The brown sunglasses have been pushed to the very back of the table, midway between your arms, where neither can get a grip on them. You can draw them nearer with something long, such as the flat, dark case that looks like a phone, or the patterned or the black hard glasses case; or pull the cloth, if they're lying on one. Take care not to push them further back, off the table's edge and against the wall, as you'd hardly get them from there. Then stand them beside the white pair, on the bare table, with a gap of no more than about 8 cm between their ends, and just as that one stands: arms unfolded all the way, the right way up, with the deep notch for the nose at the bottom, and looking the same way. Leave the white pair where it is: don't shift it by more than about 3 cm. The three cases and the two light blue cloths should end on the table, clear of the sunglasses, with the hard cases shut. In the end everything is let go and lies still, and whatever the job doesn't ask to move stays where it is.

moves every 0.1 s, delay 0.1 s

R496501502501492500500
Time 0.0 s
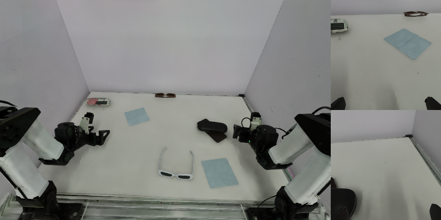C541 R602647390507529595600504491096 L420652386534538586594491467095

R492502504501484499500
R488503506502476499500
R485499508504472498500
R480493511507469498500
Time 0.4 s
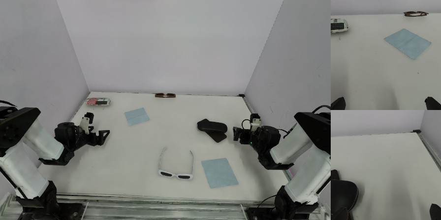C541 R602651390496533594600505502096 L420652386534538586594491467095

R476488514509467498500
R476484516511466498500
R477485514511466498500
R478488511510466498500
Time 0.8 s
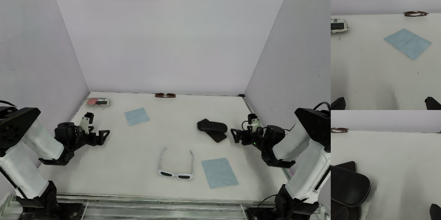C541 R598652391474532591597507525096 L420652386534538586594491467095

R478492509508466498500
R478496507506466498500
R478499505505466498500
R479502502504466498500
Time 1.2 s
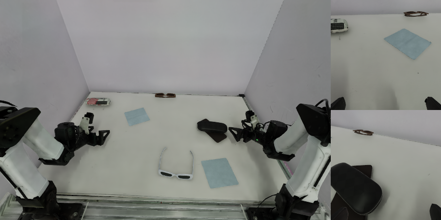C541 R593650396446525581584503555096 L420652386534538586594491467095

R480504500503466499500
R482505499502467499500
R483505498502468500500
R484506496501471500500
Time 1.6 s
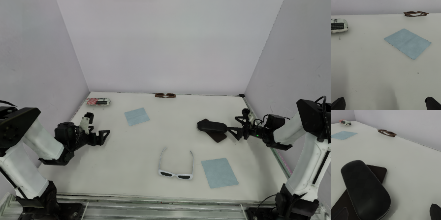C541 R589650399426524563564498577096 L420652386534538586594491467095

R485506494500473501500
R487506491499476502500
R488505490498478502500
R488504489498480503500
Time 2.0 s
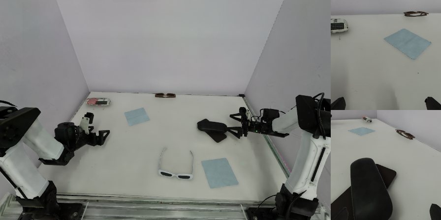C541 R587652401415525547547494588096 L420652386534538586594491467095

R488503489497481504500
R488502487497482504500
R488500487496483505500
R486498485496484506500
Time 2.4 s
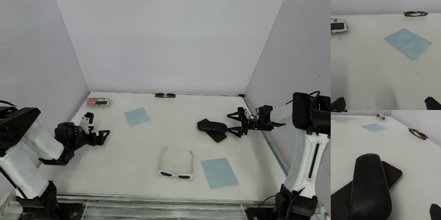C541 R586654403409527532530492595096 L420652386534538586594491467095

R486495485496484506500
R487493485495488507500
R490490486495492507500
R492489486495496507500
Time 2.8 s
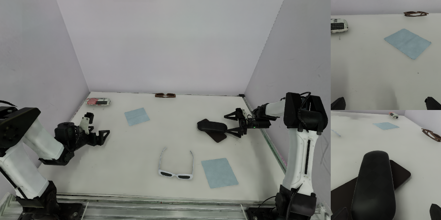C541 R584656402406528519517492598096 L420652386534538586594491467095

R493487491497498506500
R494488496498500506500
R495488499498500506500
R495489499498500505500
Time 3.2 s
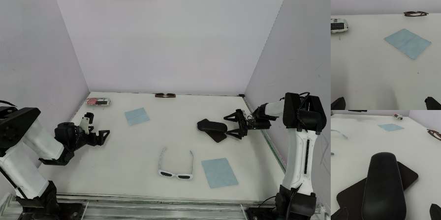C541 R583656399405526516515494599096 L420652386534538586594491467095

R497491499498500504500
R498495500
R500497500
hold
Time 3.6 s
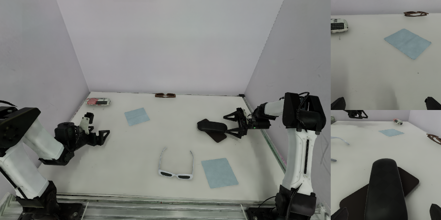C541 R582653399404523516515496599096 L420652386534538586594491467095

hold
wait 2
R497508502499499499500
R494513502
R493516503498498500500
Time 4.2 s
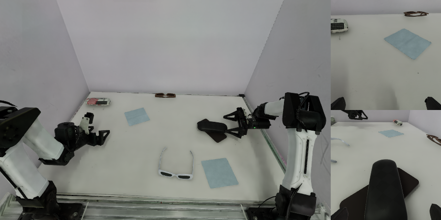C541 R582653399404522516515496599096 L420652386534538586594491467095

R492519502497498500500
R493519502496498500500
R494516501497499500500
R495512501
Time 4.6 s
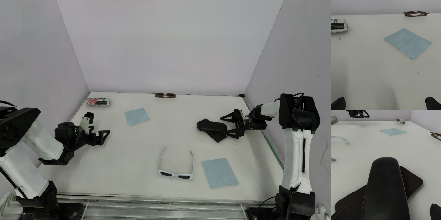C541 R579657400403522513513498599096 L420652386534538586594491467095

R495511501498499499500
R495513501
R495515501497499500500
R497513501
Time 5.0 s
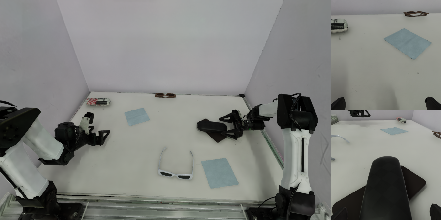C541 R578658400403522512512498599096 L420652386534538586594491467095

R498510501
R499507500
R500505500
R500505500
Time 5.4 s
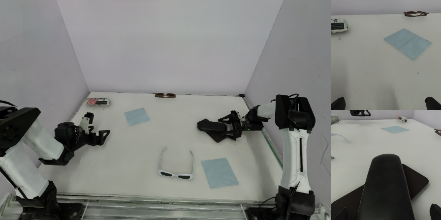C541 R577660400403522511511500599096 L420652386534538586594491467095

R500505500
R500505500
R500504500
R500504500
R500502500
hold
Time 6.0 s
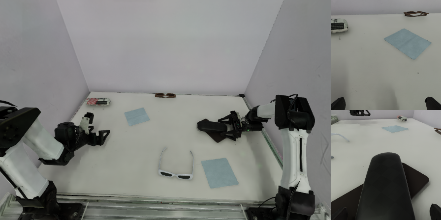C541 R577661400403522511511500599096 L420652386534538586594491467095

hold
hold
R500501499500500499460
R500501499500500499460
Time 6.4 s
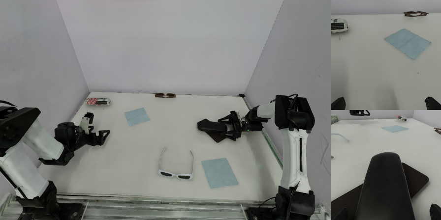C541 R577661400403522511511500599096 L420652386534538586594491467095

R500501499500500499460
R500501499499500499460
R500500499500500499460
R500500499500500499460
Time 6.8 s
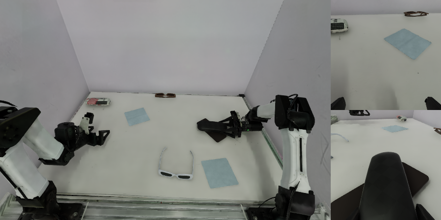C541 R577661400403522511512501599061 L420652386534538586594491467095

hold
hold
hold
hold
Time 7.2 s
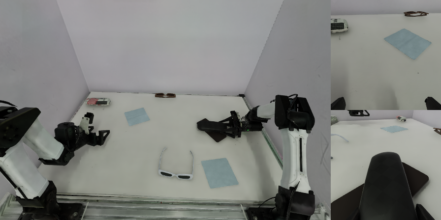C541 R577661400403522511512501599061 L420652386534538586594491467095

hold
hold
hold
hold
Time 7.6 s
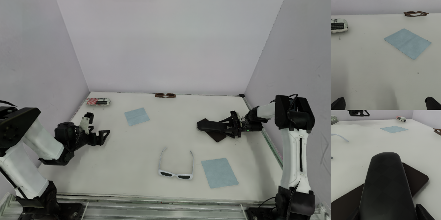C541 R577661400403522512512500599061 L420652386534538586594491467095

R500489498
R499479499
R497473501499501499490
R494469505499503500490
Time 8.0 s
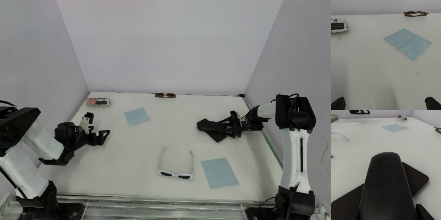C541 R577661400404525511511500599061 L420652386534538586594491467095

R490470511500506502490
R488471518502508503490
R486473525504509504490
R486473529504510504490
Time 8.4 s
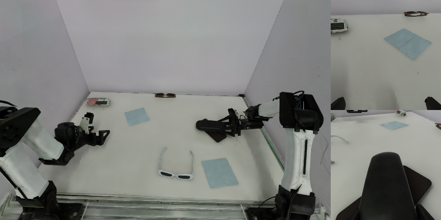C541 R574657399405529513515505599061 L420652386534538586594491467095

R483472533505511503490
R481469536505512503490
R476466541506515502490
R471465545506517502490
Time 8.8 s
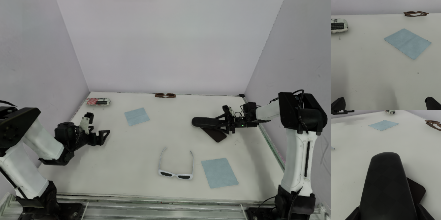C541 R569656403408532521525507597061 L420652386534538586594491467095

R478467538507514502490
R478466540507515502490
R478466541507517502490
R477466540507517501490
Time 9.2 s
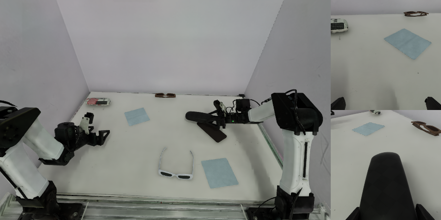C541 R560654412413536535540508591061 L420652386534538586594491467095

R473464541507517501490
R470462543507518500490
R474459546509518500490
R473456551510519500490
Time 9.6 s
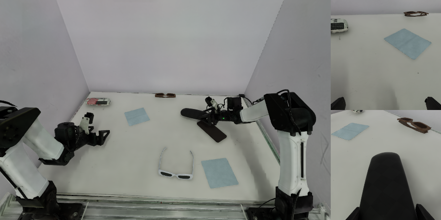C541 R551654419422542546555510583061 L420652386534538586594491467095

R473458552510520500490
R475463548508519501490
R474472547506519500490
R473484545502520500490
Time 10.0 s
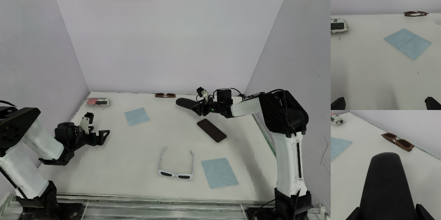C541 R542645430433542561568503573061 L420652386534538586594491467095

R479491539501518500490
R481494536501517500490
R484494532502515500490
R485491534503514501490
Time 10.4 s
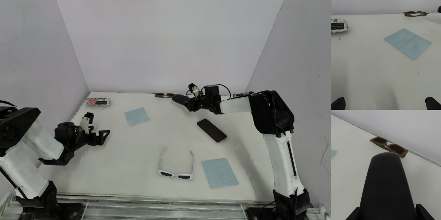C541 R534646438445546569579502561061 L420652386534538586594491467095

R489489527504511502490
R490488524505509502490
R491488522505507502490
R490486523506506503490
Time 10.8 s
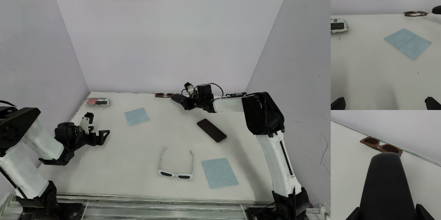C541 R531648442454549574585501552061 L420652386534538586594491467095

R488485522506505503490
R488486519506505503490
R488485519506504503490
R488485519506504503490
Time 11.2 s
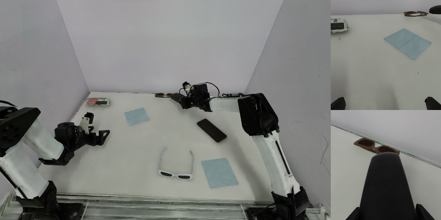C541 R529649445459550576588500548061 L420652386534538586594491467095

R489485518506503503490
R492484517506502504490
R494484514506501504490
R495483513507501504490
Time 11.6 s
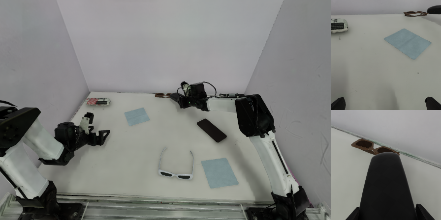C541 R527649447462551577589499545061 L420652386534538586594491467095

R494482513507500504490
R494481513508500505490
R494483512507499505490
R495486509506499504490
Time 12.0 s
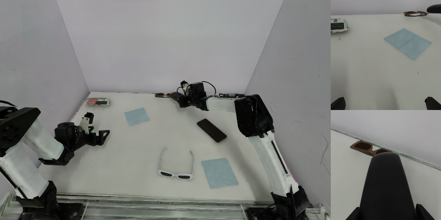C541 R527648448462550578590499544061 L420652386534538586594491467095

R496489506505499503490
R498492504503499502490
R499496502
hold
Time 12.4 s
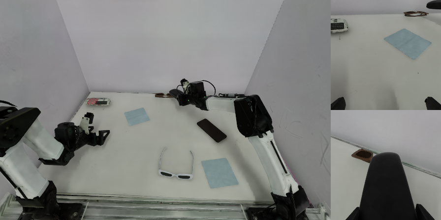C541 R526645450461546580590499544061 L420652386534538586594491467095

hold
hold
R501502499
hold
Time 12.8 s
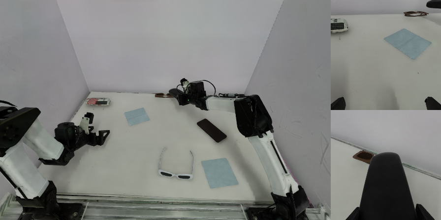C541 R525645450460545580590499545061 L420652386534538586594491467095

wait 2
R496505509501501500490
R492509520502501501490
R488513528503501501490
R489519530501501501490
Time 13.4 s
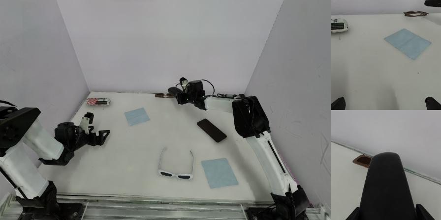C541 R523644454459541582589500545061 L420652386534538586594491467095

R491522525499501499490
R493522521498501499490
R496524512497501498490
R500527505496501498490
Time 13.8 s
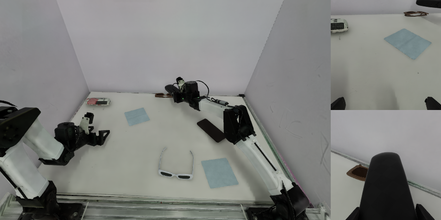C541 R518648464458536584589500545061 L420652386534538586594491467095

R502530500495501497490
R503529499496501498490
R502520496496501498490
R503512494496501498490
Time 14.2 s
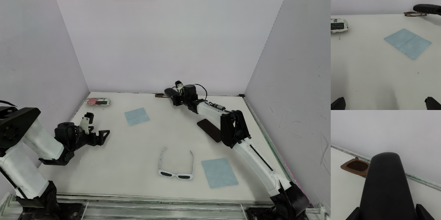C541 R518656464459538583589500545061 L420652386534538586594491467095

R505510487493501496490
R507509480489501495490
R508507471485501492490
R509507466483501491490
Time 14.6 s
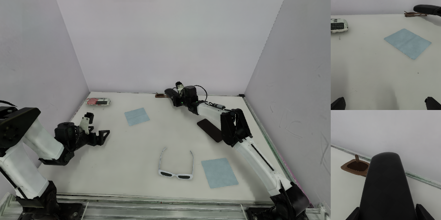C541 R519656463459538583590500545061 L420652386534538586594491467095

R507506463483500491490
R506506463484501491490
R504507464485501492490
R504509471487501493490
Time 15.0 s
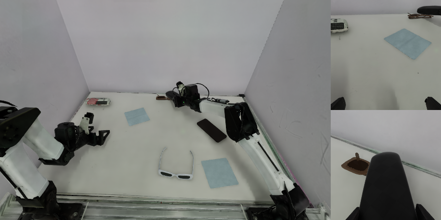C541 R520654457460546579590500545061 L420652386534538586594491467095

R504509473488501493490
R505509475489501494490
R505509474489501493490
R504508474489500493490
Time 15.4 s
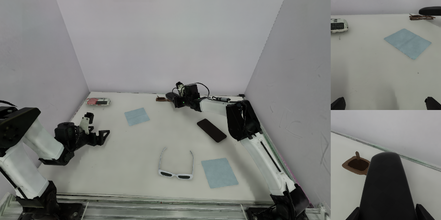C541 R520653453461549578590501544061 L420652386534538586594491467095

R504508474489500493490
R504508473489500493490
R504508474489501494490
R504509477490501494490
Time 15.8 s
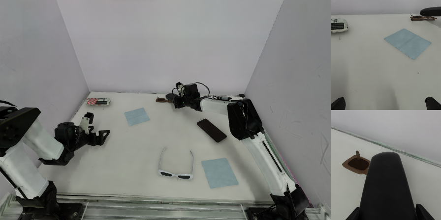C541 R520653451461551577590501545061 L420652386534538586594491467095

R505509480491501494490
R505510481491500494490
R505510482492500494490
R505510482492500494490
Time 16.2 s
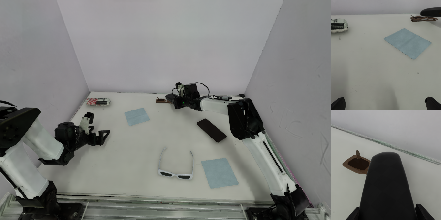C541 R520653449462553576590501544061 L420652386534538586594491467095

R505510483492500495490
R504510487493500495490
R504511492494500496490
R504512495495500497490
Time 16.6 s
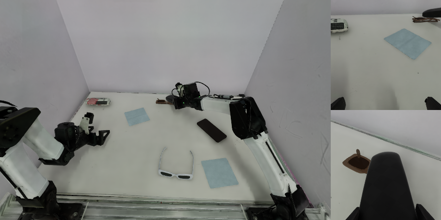C541 R520652446463556574590500544061 L420652386534538586594491467095

R504512496496500498490
R503512497496500498490
R503512497497500498490
R503511497497500498490
R503510498497500498490
R503510498497500499490
R503510498497500499490
R503510498
R503510498
R502509498
R501509497
R501509497
R501509497
R501508498
R501508497
R501508498
